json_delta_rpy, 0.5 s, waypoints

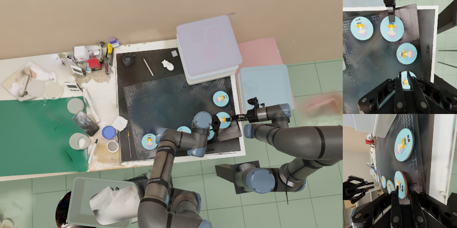R 334 -212 30, 6 82 -57, -5 -57 -82, 28. L 308 -10 97, 0 0 -100, -100 7 0, 21. Camera 177 140 1418, 17 -2 -98, -16 -99 -1

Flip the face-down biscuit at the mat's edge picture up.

{"right": {"position": {"x": -0.9, "y": -22.9, "z": 3.1}, "rotation": {"roll": -16.7, "pitch": 1.1, "yaw": -0.4}}, "left": {"position": {"x": 0.0, "y": -0.1, "z": 0.1}}}
